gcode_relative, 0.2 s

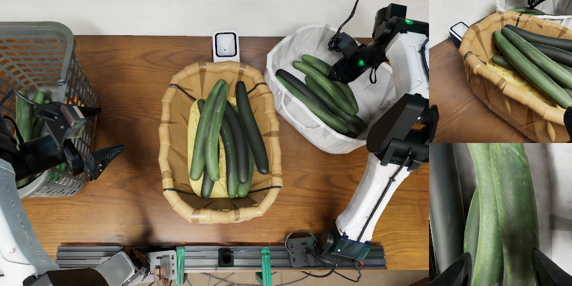R 499 -372 113, 27 16 -95, 58 -81 3, 42. L 280 247 306, 49 -77 -41, -84 -54 0, 96. Camera 67 56 789, 33 -4 -94, -9 -100 2

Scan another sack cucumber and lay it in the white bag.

T1 G91 G1 X0.7 Y1.1 Z17.2 A-2.2 B-0.7 C0.1 S42.3
